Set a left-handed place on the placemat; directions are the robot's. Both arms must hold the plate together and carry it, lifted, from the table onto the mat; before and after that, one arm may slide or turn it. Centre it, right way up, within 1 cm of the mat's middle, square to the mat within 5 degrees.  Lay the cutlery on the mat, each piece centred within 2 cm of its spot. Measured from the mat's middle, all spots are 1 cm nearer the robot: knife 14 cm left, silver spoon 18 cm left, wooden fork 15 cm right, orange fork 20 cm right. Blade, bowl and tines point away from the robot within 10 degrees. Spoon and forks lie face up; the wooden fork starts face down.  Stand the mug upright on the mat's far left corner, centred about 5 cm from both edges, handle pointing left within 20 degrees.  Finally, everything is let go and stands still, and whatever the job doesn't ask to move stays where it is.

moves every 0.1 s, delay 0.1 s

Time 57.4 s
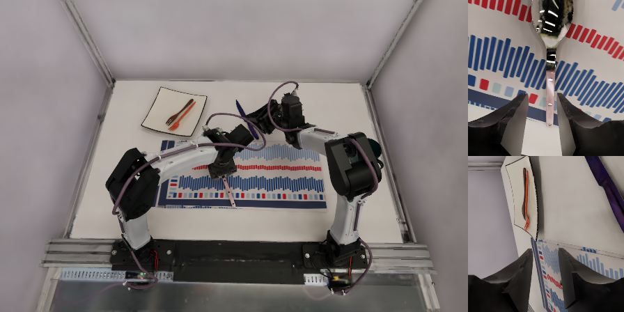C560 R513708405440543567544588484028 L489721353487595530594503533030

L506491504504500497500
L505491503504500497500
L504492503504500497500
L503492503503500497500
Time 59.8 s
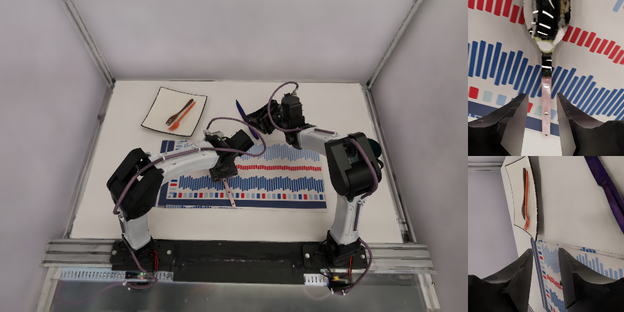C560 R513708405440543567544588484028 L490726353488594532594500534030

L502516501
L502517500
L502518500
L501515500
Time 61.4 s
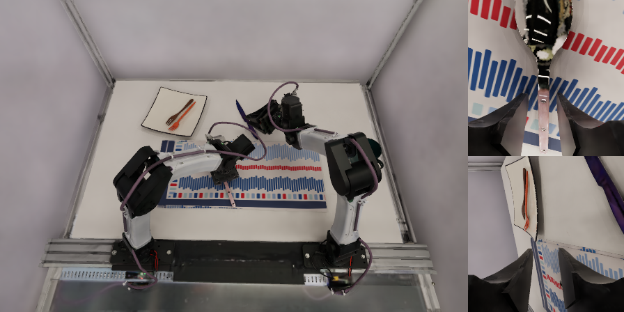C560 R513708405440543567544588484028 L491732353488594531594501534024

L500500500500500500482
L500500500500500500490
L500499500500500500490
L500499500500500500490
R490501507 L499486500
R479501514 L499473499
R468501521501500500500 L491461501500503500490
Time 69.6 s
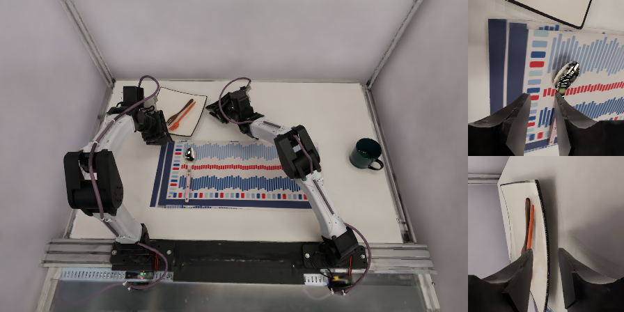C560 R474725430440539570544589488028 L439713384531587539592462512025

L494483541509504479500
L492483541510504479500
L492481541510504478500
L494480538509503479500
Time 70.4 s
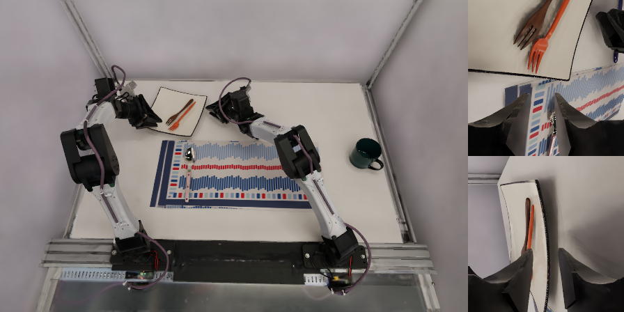C560 R474725430440539570544589488028 L427713407556567548573432510025

L490479537507502476500
L491477535507502478500
L491483533507502479500
L493487527506502481500
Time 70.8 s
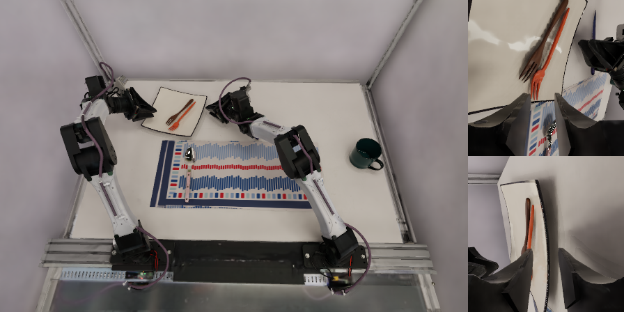C560 R474725430440539570544589488028 L421714418565554553559420509025

L495489525506503482500
L496489521506503485500
L499490514506504489500
L501490508506504493500
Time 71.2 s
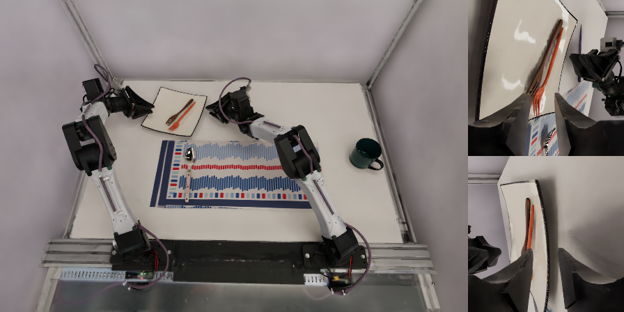C560 R474725430440539570544589488028 L418717425571544555548412509025

L503490505505504495500
L504492503505504496500
L503495502504504496500
L503498501503504496500
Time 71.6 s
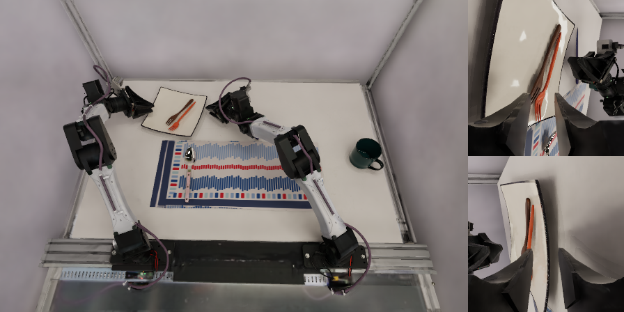C560 R474725430440539570544589488028 L418718427572541556545411506025

L504500500502503496500
L504500499501503497500
L504497498501503497500
L504496497501503497500
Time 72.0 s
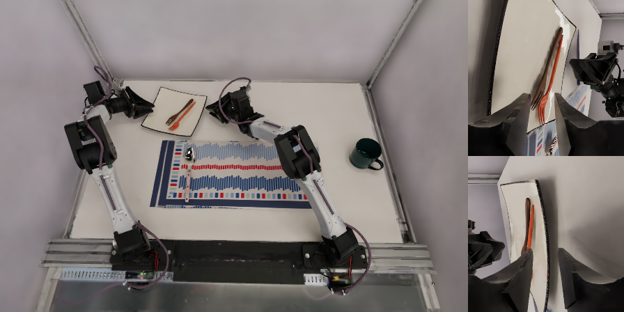C560 R474725430440539570544589488028 L418719428572540557545411505025

L504496497501503497500
L504496497501503497500
L504496496500503497500
L504497496500503497500
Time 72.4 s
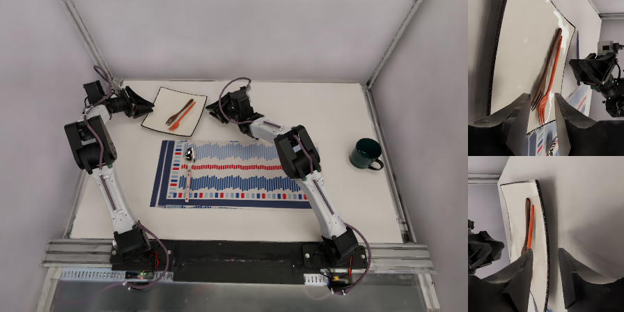C560 R474725430440539570544589488028 L418719428572539557545411504025

L504498496499503497500
L502499497
L501500499
hold
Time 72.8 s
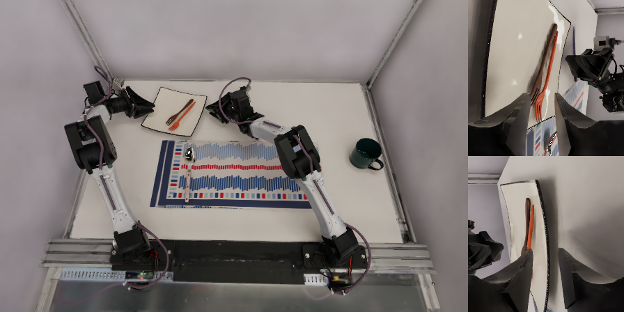C560 R474725430440539570544589488028 L419718427575537555543410502025

hold
L499498501
L499497501
L499497501
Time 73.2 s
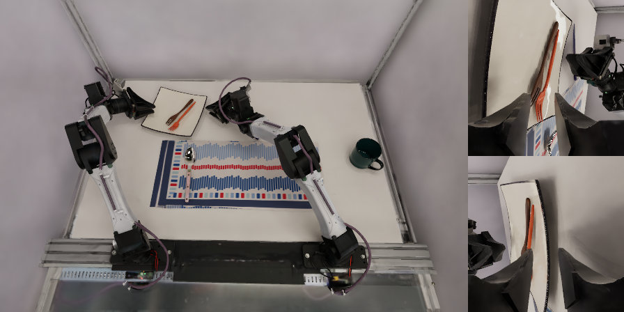C560 R474725430440539570544589488028 L419719426575537554542409503025

L499497502
L499497502
L499498501
hold
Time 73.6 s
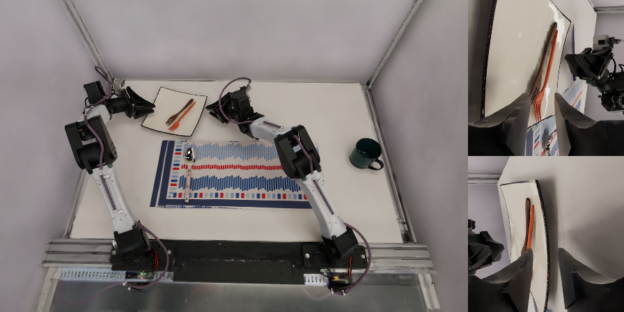C560 R474725430440539570544589488028 L419718427575537554542409503025

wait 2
R497501498
R494503497
R492504496
R492504496
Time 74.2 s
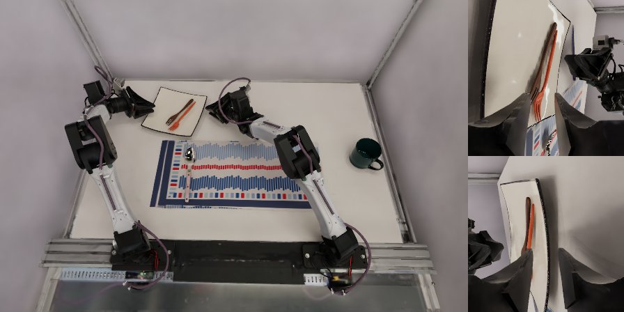C560 R473725430440539570544589488028 L419718427575537554542409503025

R492505497
R493506498
R494507499
R495507499
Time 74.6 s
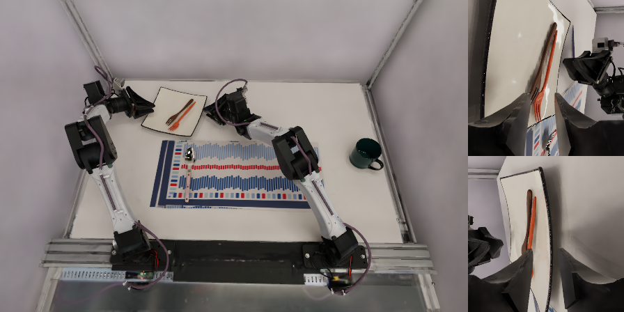C560 R470725428440539569545589488028 L419718427575537554542409503025

R496507500
R498507502
R500507503
R500507503
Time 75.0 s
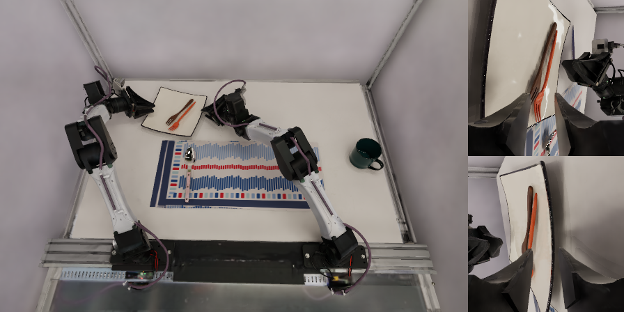C560 R469725427440539570545589489028 L419718427575537554542409503025

R500507503
R500506503
R500507502
R500508501
R501511500
R501512500
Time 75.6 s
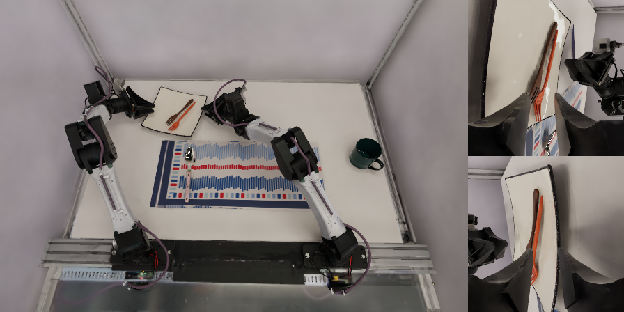C560 R469723428440538570543589489028 L419718427575537554542409503025

R501512500
R501512499
R501508499
R501503500
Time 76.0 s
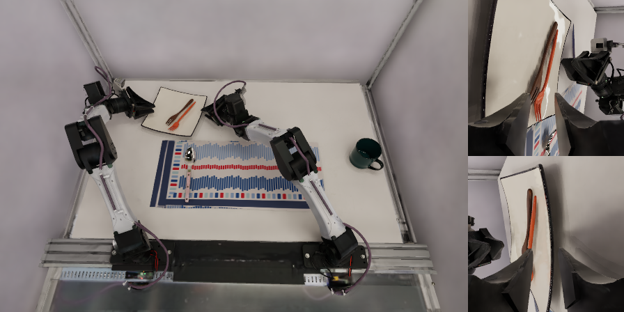C560 R469726428440539570544589488028 L419718427575537554542409503025

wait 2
R496502497
R492503495
R489504494
R489504494
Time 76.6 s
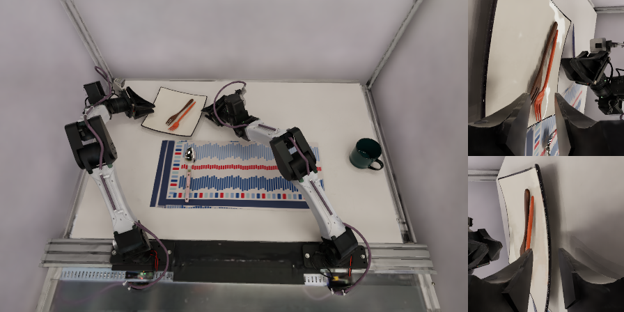C560 R469726428441539570544589488028 L419718427575537554542409503025

R488504494499499500493
R489503495500500500493
R490502496500500500494
R490502495
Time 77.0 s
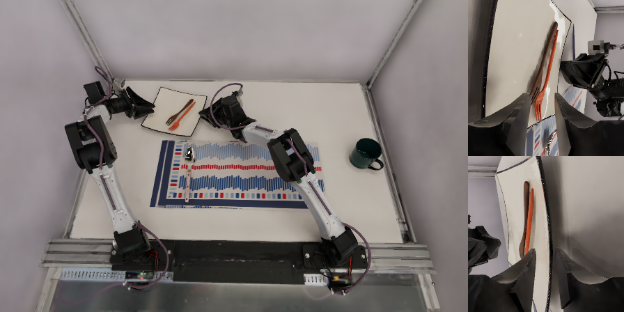C560 R466727426440539570544589488021 L419719427575537554542409503025

R489503495
R491503495
R493502496
R495501497
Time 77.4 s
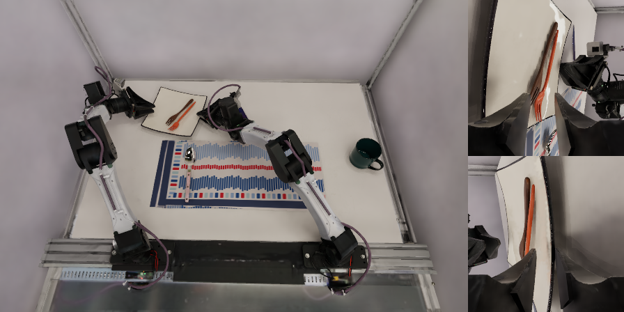C560 R464728425440539570544589488020 L419719427575537554542409503025

R497501498
R497501498
R497501497
R497501497
R497501497
R498501498
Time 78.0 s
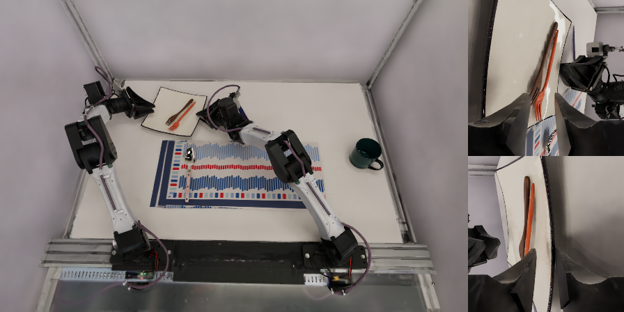C560 R463728425441539570544589488020 L419719427575537554542409503025

R498500498
R498500498
R499500498
hold
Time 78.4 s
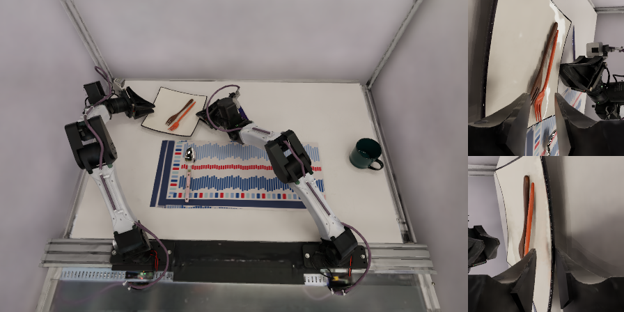C560 R463728425441539570544589488020 L419719427575537554542409503025

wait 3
R500500499500500501479
R500500500500500500479
R500499500500500501488
R500498501501500501494
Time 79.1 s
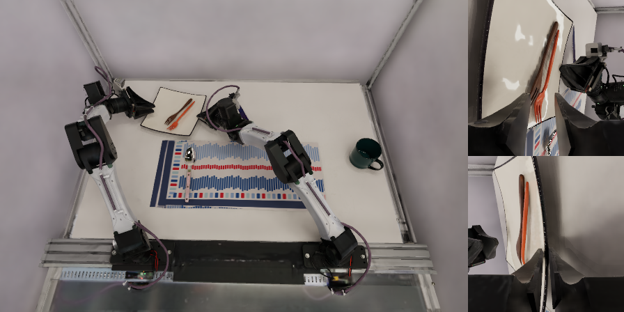C560 R463729425441540570545589487007 L419719427575537554542409503025

R500498500501500501494
R500498501501500501494
R507498503501496500494
R514499505501493500494
R522499508501488500494
R527499509501484500494
R525500509501487500494
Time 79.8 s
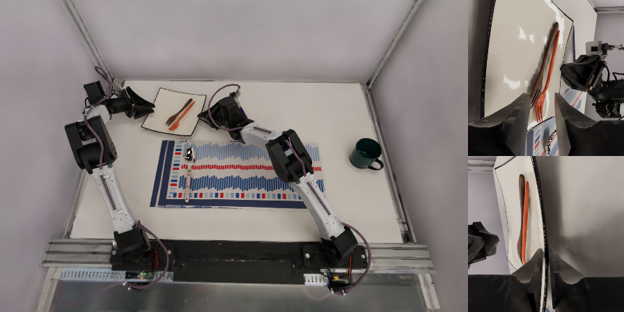C560 R465728425437540567544589489006 L419719427575537554542409503025

R524500510501488499494
R521501510501489498494
R519501509501489498494
R519502508500490498494
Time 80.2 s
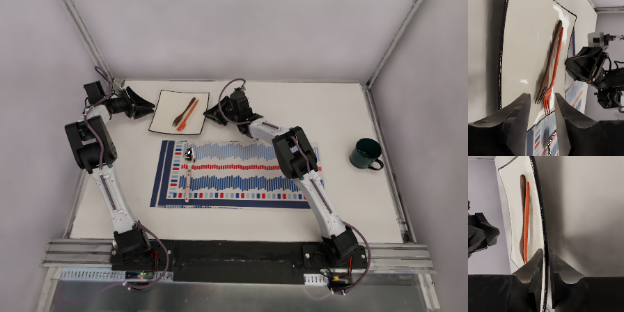C560 R470728428430538560543590494006 L419719427575537554542409503025

R519502507500492498494
R518502507500493497494
R518502507500493497494
R518503507500493497494
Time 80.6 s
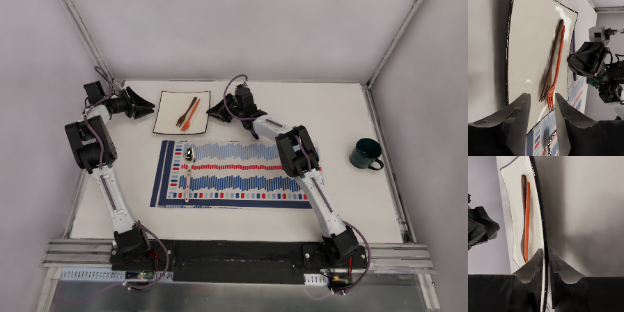C560 R473727429426538555543590497006 L419719427575537554542409503025

R518504507500493498494
R517504506500495498494
R515504505500496497494
R513504504500498497494
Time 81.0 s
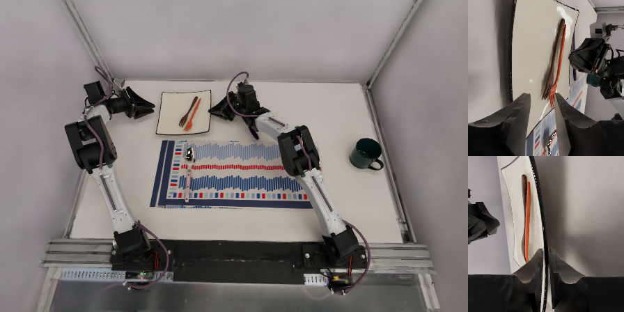C560 R474727430423537552543590499006 L419719427575537554542409503025

R512504504500498497495
R511504504
R511504504
R511505504
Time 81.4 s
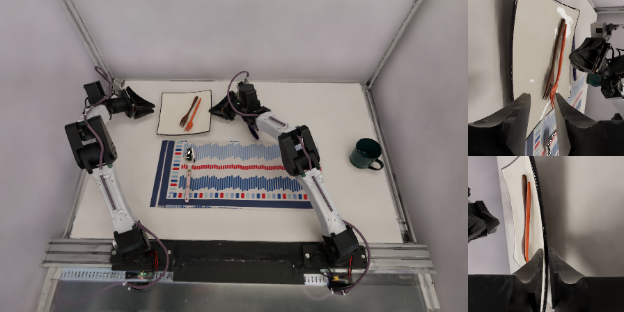C560 R475727430422537551543590500006 L419719427575537554542409503025

R509505503
R506505502
R503505502
R502505501
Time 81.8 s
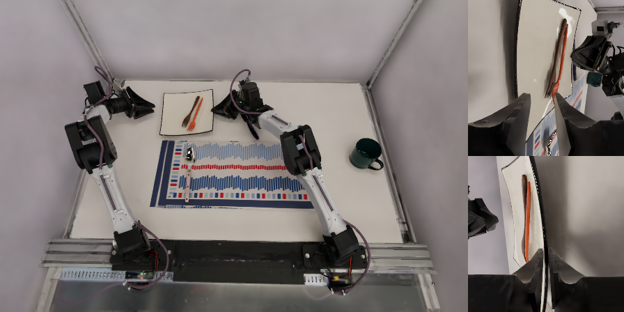C560 R477727431421538549544590501006 L419719427575537554542409503025

R501505501
R501505501
R501505501
R501505500
R501504500
R501504500
R501504500
R501505500
R501504500
R501504500 L498508501500498500500
R501504500 L496516501
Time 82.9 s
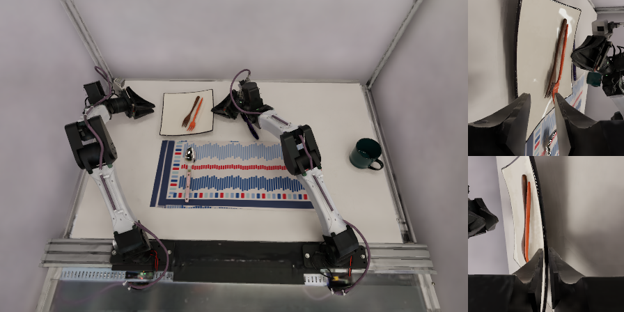C560 R477727431421538549544590501006 L419719427575537554542409503025

R501504500 L496516501
R501504500 L495517502500497500500
R501504500 L496521502499496500500
R501504500 L497525501497496499500
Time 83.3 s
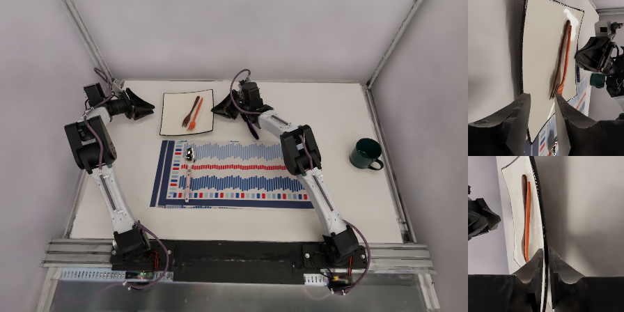C560 R477727431422538549544590501006 L418721427574537556544410501025

R501504500 L498524501497497499500
R501504500 L501520503497498499500
R501504500 L504521502497498499500
R501503500 L507523501495498498500
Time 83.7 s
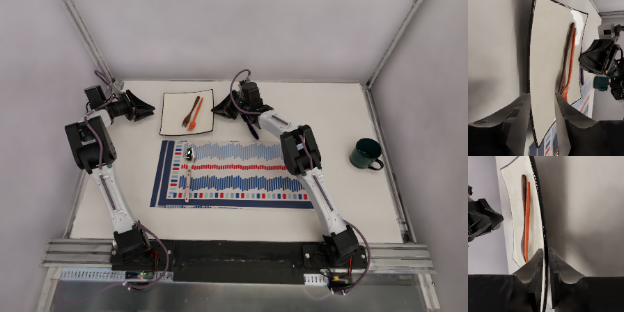C560 R477727431422538549544590501006 L417722427573536558545410500025

L510524500495498498500
L511522500495499498500
L510520500495499498500
L509517501496500498500
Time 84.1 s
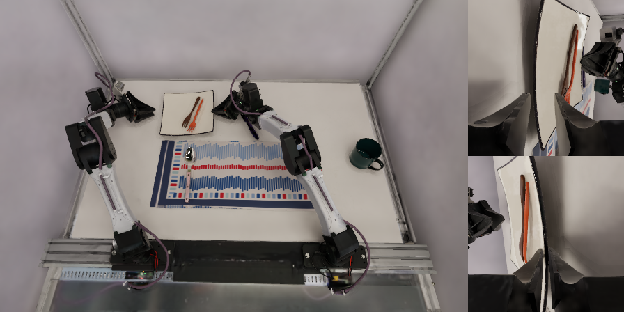C560 R477728431422539549545590500006 L417724427572537559545411502025

L508517501496500498500
L508517500496500498500
L508517500495500498500
L508518499495500498500
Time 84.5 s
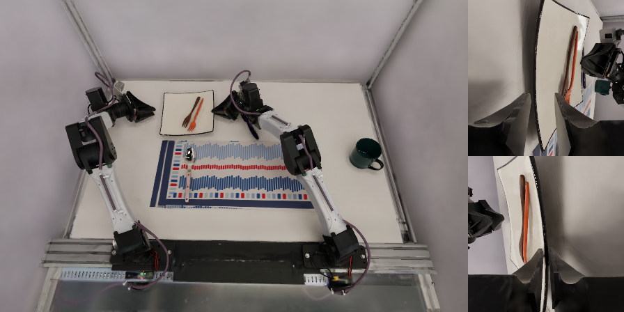C560 R477728431422539549545590500006 L418724427571536560545411501025

L508517499495501498500
L505516499496500498500
L502511499497500499500
L499503500
